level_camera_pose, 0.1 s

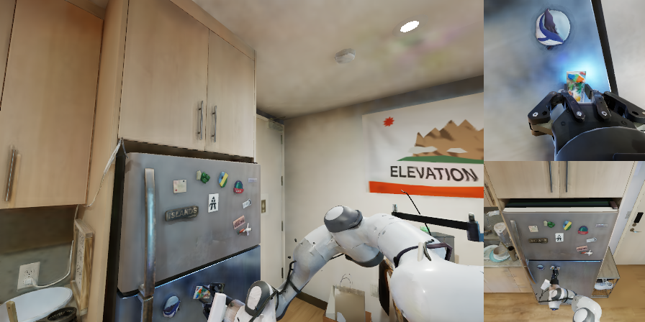R -157 489 894, -76 -2 65, 25 -93 26, 46. Camera 709, 0 -10 99, 100 -1 0
R461622473424498565525407526046

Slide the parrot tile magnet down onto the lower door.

R459623474424498565525407527024
